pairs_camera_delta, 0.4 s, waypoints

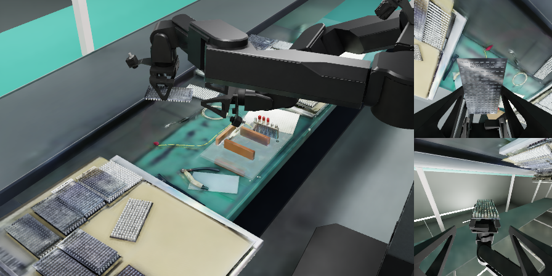R 0 -127 1282, -99 -6 9, -11 60 -79, 99. L -118 -137 1281, 0 80 60, 9 -60 79, 67. Camera 892, 0 -79 -61

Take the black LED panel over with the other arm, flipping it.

R: position x=-41 y=+5 z=+0 rotation rx=+0.0 ry=-0.7 rz=-0.6 grip=+1 | L: grip=-10
